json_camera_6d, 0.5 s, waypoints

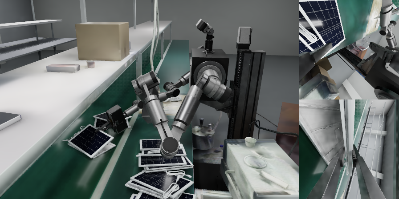R -293 185 1439, -78 50 -37, -22 -78 -59, 14. L 48 79 1280, 33 44 84, 9 -90 43, 88. Camera 728, 0 -94 -34
{"right": {"position": [-0.293, 0.185, 1.439], "rotation": [0.581, 0.381, -0.719, -0.218, -0.779, -0.588], "gripper": 0.014}, "left": {"position": [0.048, 0.079, 1.280], "rotation": [-0.939, 0.073, 0.335, 0.085, -0.897, 0.434], "gripper": 0.088}}

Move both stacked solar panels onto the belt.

{"right": {"position": [-0.291, 0.192, 1.447], "rotation": [0.586, 0.429, -0.688, -0.302, -0.672, -0.676], "gripper": 0.040}, "left": {"position": [0.048, 0.079, 1.280], "rotation": [-0.940, 0.071, 0.335, 0.086, -0.897, 0.433], "gripper": 0.088}}
